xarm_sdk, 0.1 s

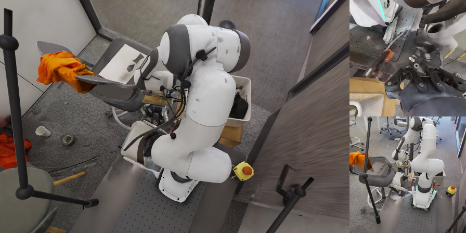R 142 255 212, -66 -22 -72, -34 94 2, 35. Camera -97 3 1165, 31 17 -93, 48 -88 0
arm.set_servo_cartesian([142.1, 254.6, 211.8, 178.6, -44.0, -159.3])
arm.set_gripper_position(339)

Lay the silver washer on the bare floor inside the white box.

arm.set_servo_cartesian([141.1, 254.3, 209.0, 178.7, -43.9, -159.3])
arm.set_gripper_position(0)
